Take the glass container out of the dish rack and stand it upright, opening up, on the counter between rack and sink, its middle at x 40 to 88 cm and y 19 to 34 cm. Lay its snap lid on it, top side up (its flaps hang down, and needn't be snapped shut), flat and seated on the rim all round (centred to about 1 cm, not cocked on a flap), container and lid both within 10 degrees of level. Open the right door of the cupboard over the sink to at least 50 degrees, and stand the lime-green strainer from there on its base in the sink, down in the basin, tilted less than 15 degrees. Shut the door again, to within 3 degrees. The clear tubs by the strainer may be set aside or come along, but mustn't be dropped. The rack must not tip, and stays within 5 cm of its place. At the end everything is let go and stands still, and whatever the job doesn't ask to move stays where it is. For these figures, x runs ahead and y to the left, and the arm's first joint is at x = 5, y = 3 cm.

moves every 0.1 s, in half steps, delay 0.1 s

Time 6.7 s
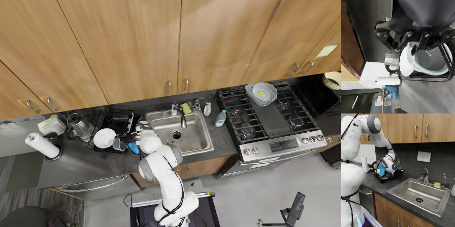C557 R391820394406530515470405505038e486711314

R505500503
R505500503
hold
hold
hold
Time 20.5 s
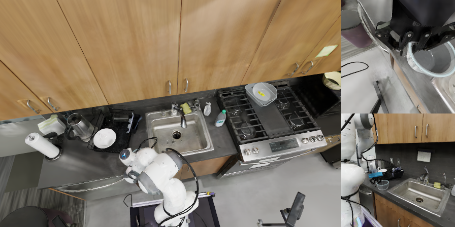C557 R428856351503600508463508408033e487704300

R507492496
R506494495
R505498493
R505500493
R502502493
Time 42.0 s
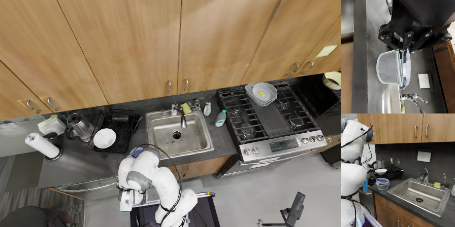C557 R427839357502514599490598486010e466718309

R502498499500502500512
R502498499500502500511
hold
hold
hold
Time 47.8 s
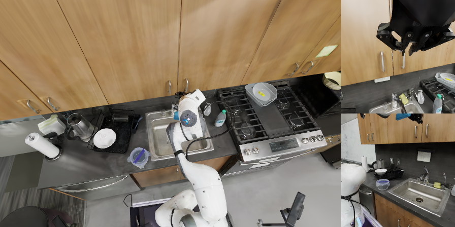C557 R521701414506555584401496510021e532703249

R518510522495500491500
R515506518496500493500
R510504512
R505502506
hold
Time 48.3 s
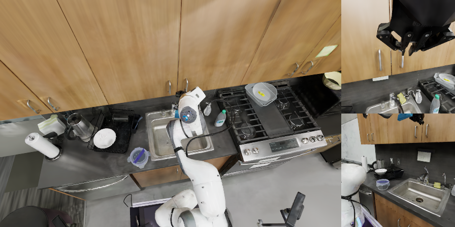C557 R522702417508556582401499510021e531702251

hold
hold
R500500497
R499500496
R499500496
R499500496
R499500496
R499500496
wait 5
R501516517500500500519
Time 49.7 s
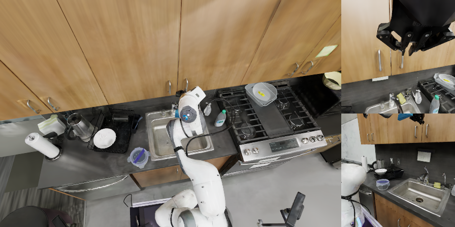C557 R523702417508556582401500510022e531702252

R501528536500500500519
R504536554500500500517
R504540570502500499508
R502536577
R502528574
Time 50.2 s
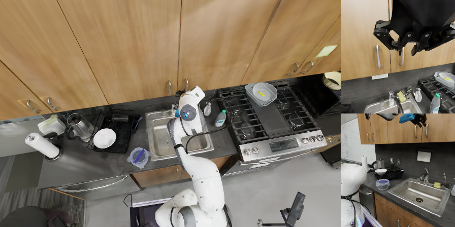C557 R523709422508558581401500510041e531701255

R501518567
R504504551
R504498546506500501500
R503496541506500501500
R505496540506500501500
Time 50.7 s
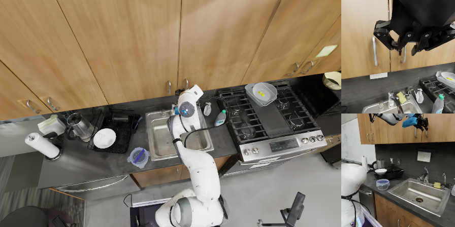C557 R523713429509558581401500510041e528699261

R504498539
R502498540
R502498540
R504498539
R504494533
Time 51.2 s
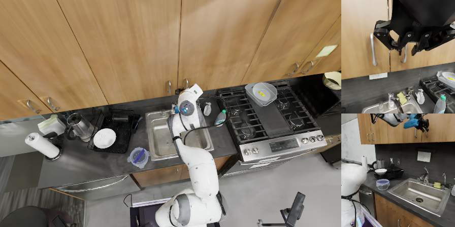C557 R523715432508558581401500510041e527699264

R504492530
R503488526506500501500
R504488523506500501500
R504488520506500501500
R504488520506500501500
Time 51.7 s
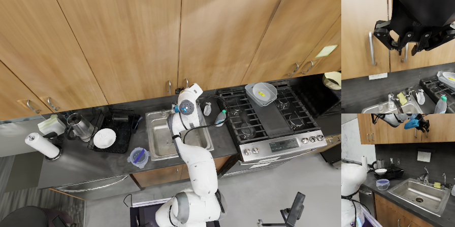C557 R523715433508557581401499510041e526698266

R503492519
R502494514
R502498509
R503498503
hold
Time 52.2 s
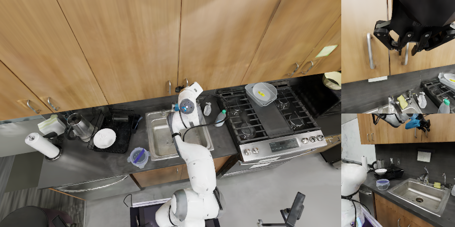C557 R523714436508556582401499511041e525698267

hold
R502500496
R499502496
R499502496
R499502496
R499502496
R499502496
R499502496
R499502496500500500460
R499502496500500500460
R499502496500500500463
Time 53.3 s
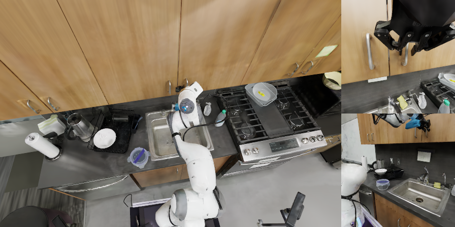C557 R523714436509556582401499511024e525698267

R499502496500500500472
R499502496500500500482
R505502496500500500490
R505502496500500500490
R505502496500500500490
R504502499
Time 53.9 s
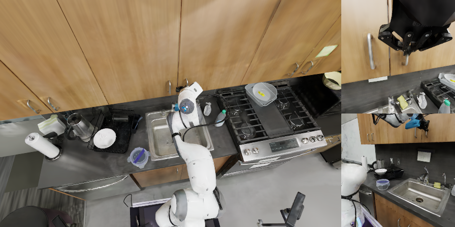C557 R523714435508556583401499510010e525698267

R504502499
R503502500
R504502502
R504502502
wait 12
R509502482499498498490
R515502464497496500490
R526502437494492499490
R534502412492488499490
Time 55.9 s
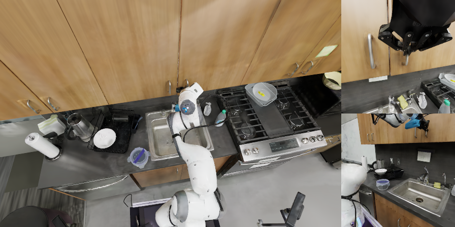C557 R524714433507556583400499509010e527699264

R537502410492488499490
R543502399490488501490
R551502395490486501490
R554502396487486500490
R559502396487486500490
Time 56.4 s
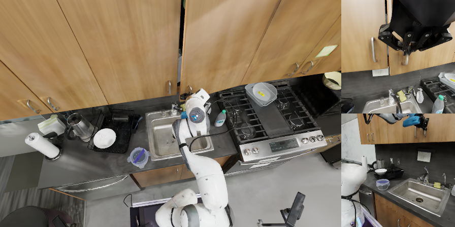C557 R530714417500559581400500500011e536705250

R562502399489486499490
R561502405490486501490
R565502409490484501490
R568504412490484501490
R567504418490484501490
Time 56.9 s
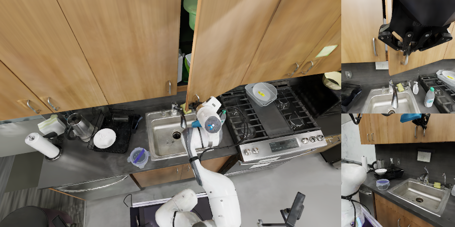C557 R539714402494563577400500492011e544712239

R570504421492484499490
R572504424492482499490
R572504430490482501490
R574504433490482501490
R577504436490482501490
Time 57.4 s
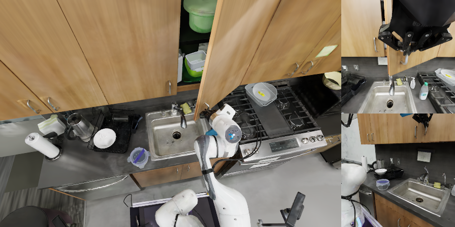C557 R554714387488566574401501483011e550721230

R574504441489482499490
R576504444487482500490
R576504447487482500490
R574504451487482500490
R575504456487480500490
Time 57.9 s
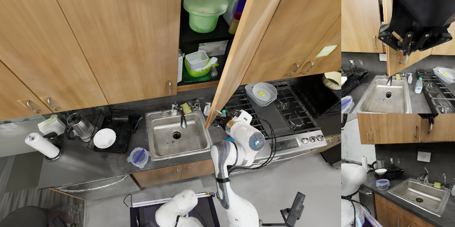C557 R568714376484569571403501477010e553726227

R573504460487478500490
R567506465488478502490
R543504477490482503490
R534504485490482503490
R524506488490482503490
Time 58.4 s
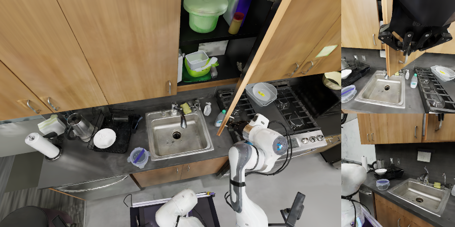C557 R583714369481572567405502470010e556728228

R522506489490484503490
R521506491491484502490
R516506492491486502490
R515506493491488502490
R512506493491488502490
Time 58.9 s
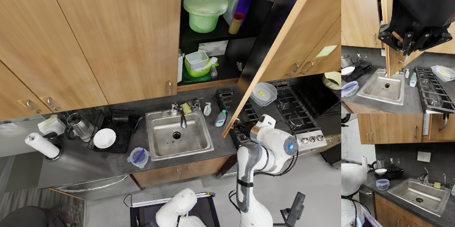C557 R588714368478572565406502466010e558729230

R511506494491490502490
R512506493490490503490
R511506494490490503490
R506506495490490503490
R500506497491492502490
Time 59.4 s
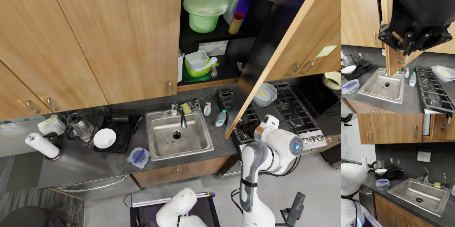C557 R591714366476573565407502464010e559729232

R496506498491494502490
R493506498491494502490
R493506498491494502490
R492506499491494502490
R492506499494494502490
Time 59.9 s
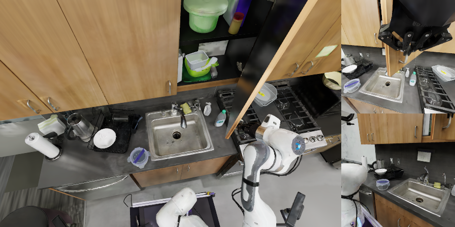C557 R591715366476574563407501463010e560728233

R492506499496496501490
R492506499
R494506499
R496506498
R496504498
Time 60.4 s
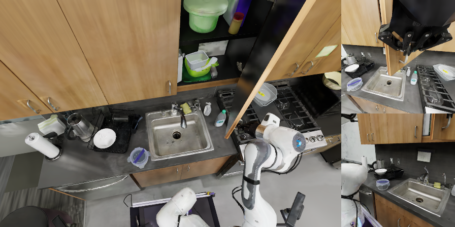C557 R590715366474575561408500462010e560727234

R499504498
R499504498
R499504498
R499504498
R499504498
R499504498
R499504498
R499504498
R499504498500498500525
R499504498500498500525
R499504498500498500524
R504492507506502501515
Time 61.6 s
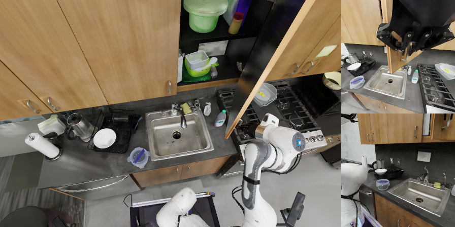C557 R590717365473576559409499460032e560727234

R502488509506504501507
R502486509506504501500
R502486509506504501500
R502488509506504501500
R501490504
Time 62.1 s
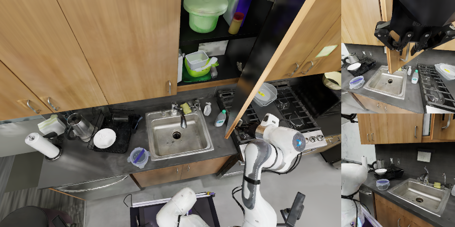C557 R590716366473575560408499460035e560727234

R500494503
hold
hold
hold
hold
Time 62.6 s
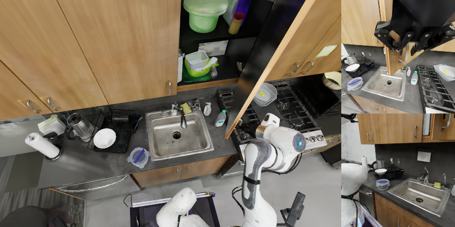C557 R591715366474575561408500461035e560728234

hold
hold
hold
hold
hold
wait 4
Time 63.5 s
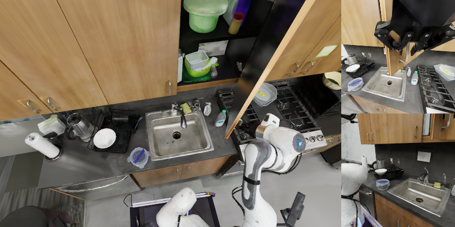C557 R590715366474574561408499461035e560728233

R510498471
R519494442
R527492417
R521496422
R496492423499504498500
R470490426499510498500
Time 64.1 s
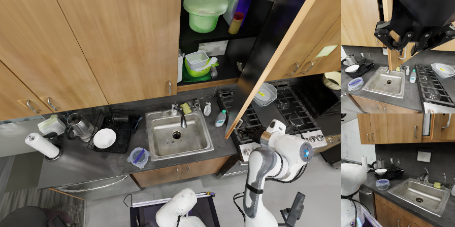C557 R594712355476573564406500465035e556730226

R449488420499518498500
R455494436497516500500
R445492444498520501500
R436492454500522503500
R424488459503526503500
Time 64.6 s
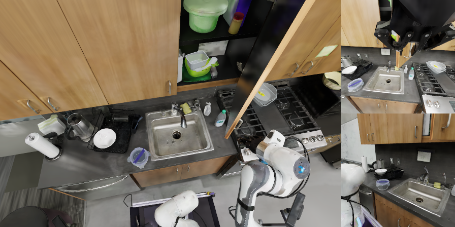C557 R584709343485574566402500478035e547732216

R440492469503522503500
R436492488503524503500
R430492506503526503500
R417490519503528503500
R436494517501522502500
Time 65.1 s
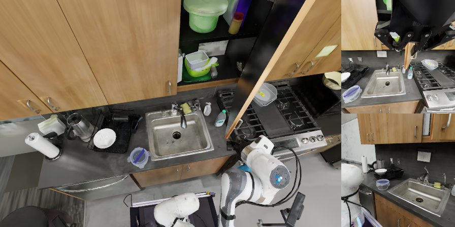C557 R570705342497572569400501494035e537733209

R438496523501522502500
R439494530501524502500
R431490539501526502500
R446492535498522501500
R447492539498524501500
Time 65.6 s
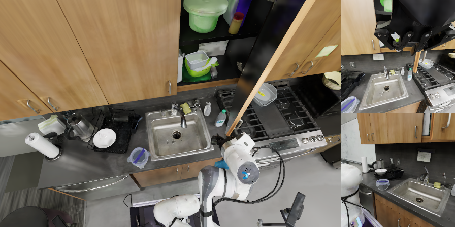C557 R556703347506571570400501508035e528730208

R448488544498526501500
R440486550498528501500
R454488541498522501500
R458486553498520501500
R464482563500520503500
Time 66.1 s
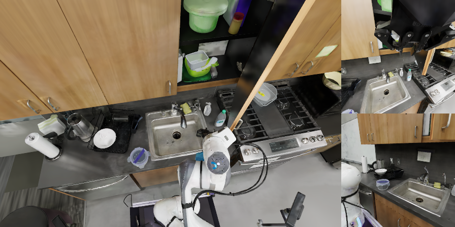C557 R545701354516570569403500522035e520724211

R459478576500522503500
R469482562498518501500
R482476572498514501500
R495470582498510501500
R501464595498508501500
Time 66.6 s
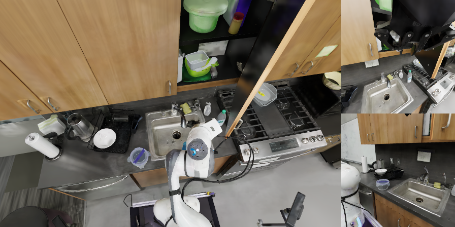C557 R538700364522569569405500530035e516717217

R504468580498506501500
R512468586
R519466591498500501500
R525464599
R525468583
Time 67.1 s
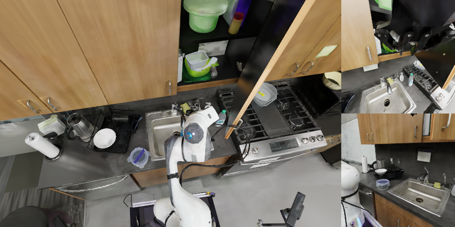C557 R538697379523569569405500532035e515709227

R527470589498496501500
R528468593500492500500
R529466603499490498500
R525470586499490498500
R521470591497490500500
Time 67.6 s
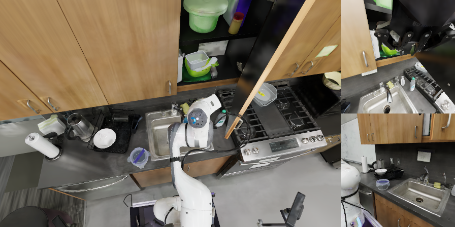C557 R542694394522568570405499531035e515702241

R521468597499490498500
R523464606499488498500
R520468590499490498500
R521468594497490497500
R522468599499490496500
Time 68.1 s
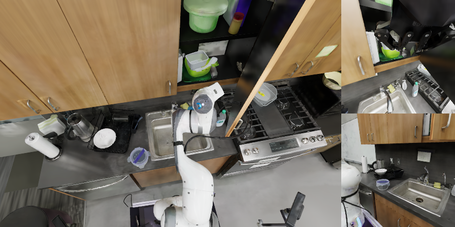C557 R545691407519568570404498528035e516699253

R521464607500490497500
R519470591500490497500
R520468596499490496500
R521466600501490494500
R522464604501490494500
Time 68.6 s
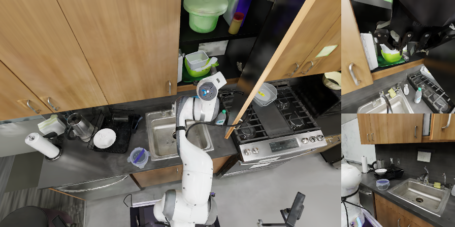C557 R548688422516568572403497525035e515697269

R517468592501492494500
R515470587499492493500
R509472576499492493500
R508474566498492494500
R506476557496492493500
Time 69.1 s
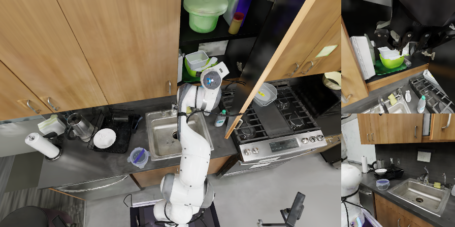C557 R551685435515566574403496523035e514697283

R503480547496492493500
R501484538495494494500
R500486531495494494500
R500488528495494494500
R502488527495494494500
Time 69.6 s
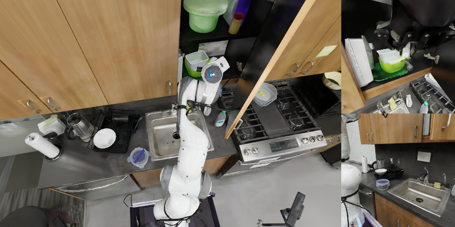C557 R552683441514565574402497522035e513699290

R503490526493494495500
R502490522493494495500
R500492516495494494500
R499494511495494494500
R495494507495494494500
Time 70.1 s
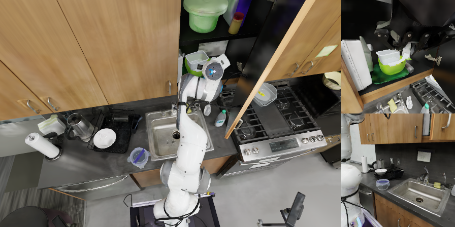C557 R553683443514566574402497521035e513700294

R497494505495494494500
R497496503493494495500
R498494504496496495500
R498492504
R500494503
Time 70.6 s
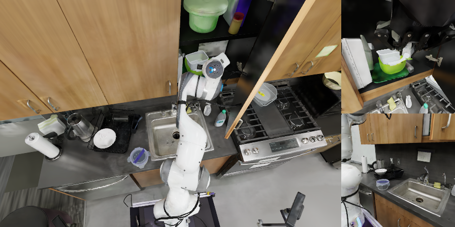C557 R553682444514567573402500519035e513700296

R498496501
hold
hold
hold
hold
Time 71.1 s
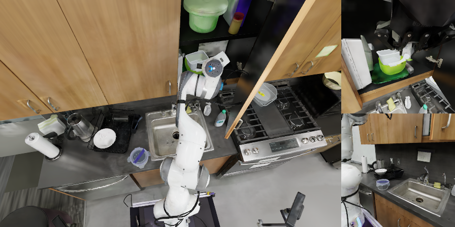C557 R553682444514567573402500519035e513701298

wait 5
R508518519499510508500
R516534541499518514500
R518532540499518514500
R521534550499522514500
R522528552500524513500
R522524552500524513500
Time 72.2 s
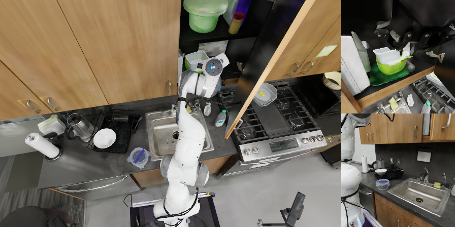C557 R554688450515569571404492527035e512703303

R520514540501518510500
R519510536501518507500
R518508532501516507500
R516506528501516507500
R515506527501514507500
